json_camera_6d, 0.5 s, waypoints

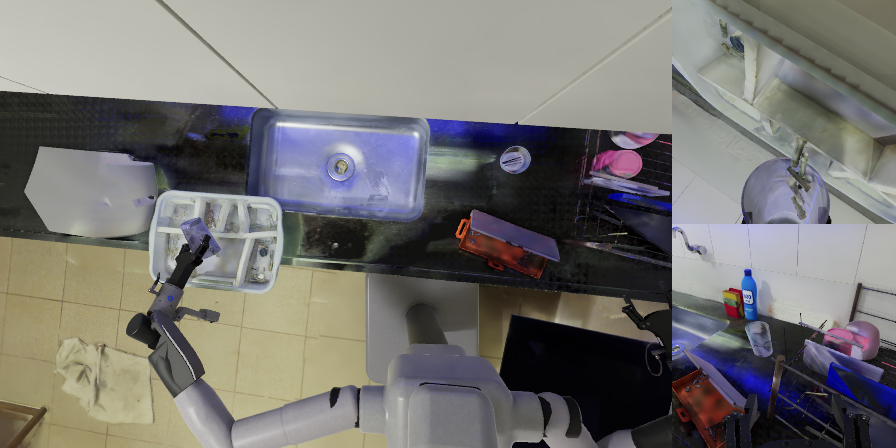R 671 152 983, -34 -90 28, 91 -39 -12, 70. L -365 45 1206, 31 -84 45, -77 6 64, 65. Camera 1442, -12 2 -99
{"right": {"position": [0.671, 0.152, 0.983], "rotation": [-0.219, -0.217, -0.951, 0.914, -0.388, -0.122], "gripper": 0.070}, "left": {"position": [-0.365, 0.045, 1.206], "rotation": [0.564, 0.540, 0.625, -0.765, 0.058, 0.641], "gripper": 0.065}}

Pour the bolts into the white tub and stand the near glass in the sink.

{"right": {"position": [0.671, 0.152, 0.983], "rotation": [-0.219, -0.217, -0.951, 0.914, -0.388, -0.122], "gripper": 0.070}, "left": {"position": [-0.360, 0.058, 1.208], "rotation": [0.357, 0.445, 0.821, -0.878, -0.139, 0.457], "gripper": 0.023}}
